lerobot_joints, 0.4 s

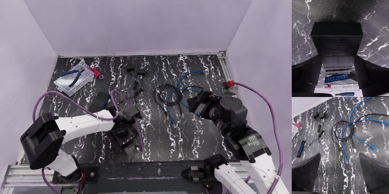R joints 20 34 47 -37 12 32, 228 -235 249, 91 12 -39, -5 -91 -40, 86. L joints -54 92 55 -53 -1 91, 186 110 31, 1 -1 -100, -57 82 -1, 65. Camera -117 -14 843, 53 -1 -84, -2 -100 0
{"right_j1.pos": 20.5, "right_j2.pos": 33.9, "right_j3.pos": 47.1, "right_j4.pos": -36.6, "right_j5.pos": 12.0, "right_j6.pos": 31.7, "right_grip.pos": 100, "left_j1.pos": -53.7, "left_j2.pos": 91.9, "left_j3.pos": 55.4, "left_j4.pos": -52.7, "left_j5.pos": -0.6, "left_j6.pos": 91.1, "left_grip.pos": 76}

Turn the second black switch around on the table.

{"right_j1.pos": 20.5, "right_j2.pos": 33.9, "right_j3.pos": 47.1, "right_j4.pos": -36.6, "right_j5.pos": 12.0, "right_j6.pos": 31.7, "right_grip.pos": 100, "left_j1.pos": -54.4, "left_j2.pos": 94.4, "left_j3.pos": 55.4, "left_j4.pos": -51.5, "left_j5.pos": -0.5, "left_j6.pos": 91.3, "left_grip.pos": 47}
